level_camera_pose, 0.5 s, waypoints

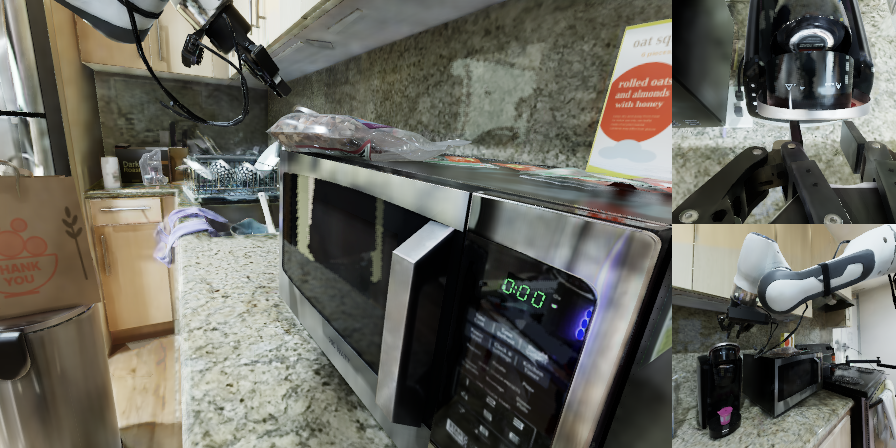R -116 -78 727, 68 67 30, -40 -1 92, 33. Camera 321, 2 27 96, 100 -6 0
R471481432568567530460499592033

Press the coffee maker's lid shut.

R484482440564571530458500591031
